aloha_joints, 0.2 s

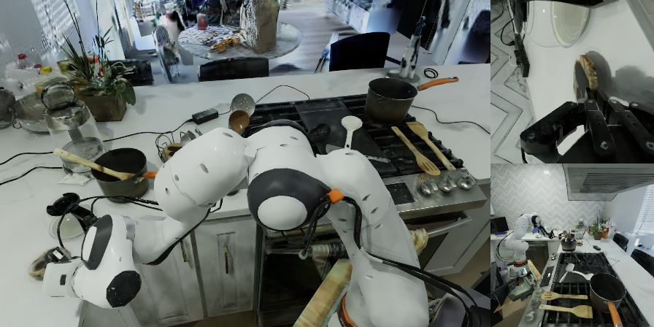R joints 29 30 7 -103 -118 153 40, 661 422 36, 87 14 -48, -47 -7 -88, 11. Camera 0 452 769, 49 -58 -65, -77 -64 0
[0.507, 0.529, 0.114, -1.796, -2.062, 2.668, 0.692, 0.12]

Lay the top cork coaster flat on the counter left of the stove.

[0.507, 0.524, 0.116, -1.805, -2.060, 2.665, 0.690, 0.03]
